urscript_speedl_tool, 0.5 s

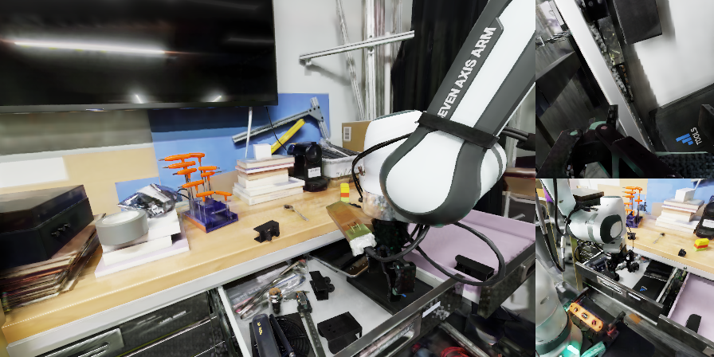R 218 337 391, 2 100 6, -4 -6 100, 72. Camera 657, -2 23 97, 100 7 0

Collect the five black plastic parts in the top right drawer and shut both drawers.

speedl(in_tool([0.121, -0.013, 0.066, 0.05, 0.03, -0.33]), a=5)
rq_move(36)
